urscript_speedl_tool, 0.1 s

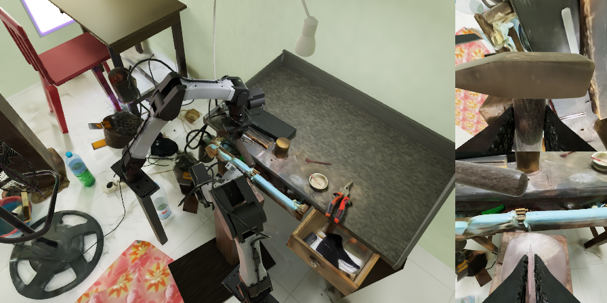R 40 1024 593, 60 58 55, 66 2 -75, 10. L 35 999 799, -1 100 -5, 92 3 38, 29. Camera 1123, 0 81 59, 100 0 0

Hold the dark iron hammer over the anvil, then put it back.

speedl(in_tool([0.000, 0.000, 0.000, -0.02, 0.02, 0.04]), a=5) # right
rq_move(230) # right
speedl(in_tool([0.138, -0.022, 0.014, 0.00, 0.00, 0.00]), a=5) # left
rq_move(228) # left
